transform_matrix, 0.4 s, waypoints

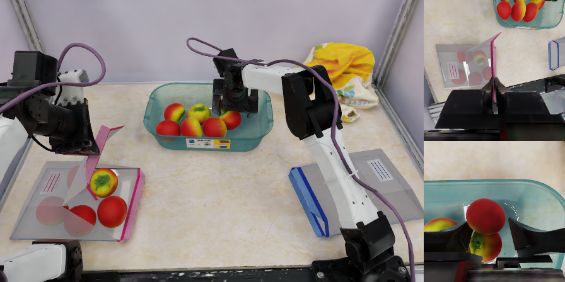R 547 -93 24, 60 -9 -80, -13 -99 1, 85. L 208 246 222, 59 -27 -76, -13 -96 24, 4. Camera -332 30 750, 72 -4 -69, -6 -100 0
right matrix: 0.789 -0.132 0.599 0.547 -0.101 -0.991 -0.085 -0.093 0.605 0.007 -0.796 0.024; gripper: 0.085
left matrix: 0.794 -0.132 0.594 0.208 0.042 -0.962 -0.270 0.246 0.607 0.239 -0.758 0.222; gripper: 0.004

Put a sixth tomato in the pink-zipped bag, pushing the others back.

right matrix: 0.768 -0.109 0.631 0.562 -0.101 -0.994 -0.049 -0.085 0.632 -0.026 -0.775 0.029; gripper: 0.087
left matrix: 0.795 -0.132 0.592 0.208 0.042 -0.962 -0.270 0.246 0.605 0.240 -0.759 0.222; gripper: 0.000
